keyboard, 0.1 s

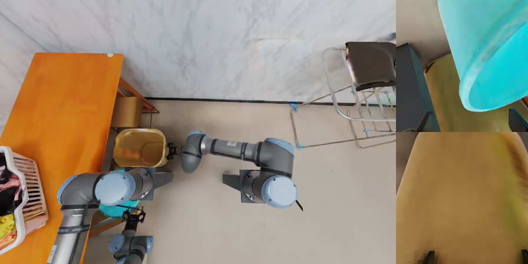R -298 1266 168, -85 53 0, -1 -1 -100, 87. L -452 1143 -252, -12 65 75, -91 -37 18, 88. Camera 1514, 0 96 27, 100 0 0

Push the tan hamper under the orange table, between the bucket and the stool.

R> a4
